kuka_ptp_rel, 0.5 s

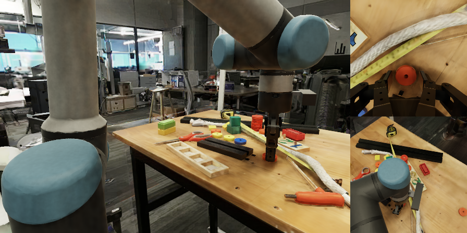R joints -205 -85 119 -124 -90 39, 473 -72 25, 0 0 -100, -90 -45 0, 45. Camera -40 -308 244, 62 75 -23, 77 -64 -3

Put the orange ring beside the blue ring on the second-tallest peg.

GRIP(45.3)
